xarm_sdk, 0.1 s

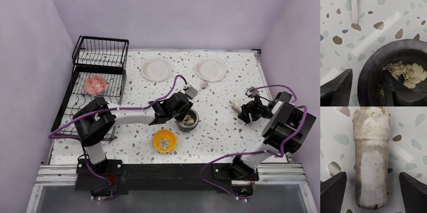R 298 -386 25, 56 46 -69, 63 -78 0, 63. L 262 -64 92, 60 -50 -63, -63 -77 0, 36. Camera -195 32 942, 49 1 -87, 4 -100 1
right.set_servo_cartesian([297.9, -386.4, 24.9, -179.9, -46.7, 39.0])
right.set_gripper_position(620)
left.set_servo_cartesian([261.9, -64.3, 92.5, 179.7, -51.2, -39.2])
left.set_gripper_position(355)

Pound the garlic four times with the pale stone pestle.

right.set_servo_cartesian([295.6, -384.7, 19.4, -178.9, -47.4, 38.7])
right.set_gripper_position(607)
left.set_servo_cartesian([256.2, -55.9, 79.0, 180.5, -49.4, -39.8])
left.set_gripper_position(354)
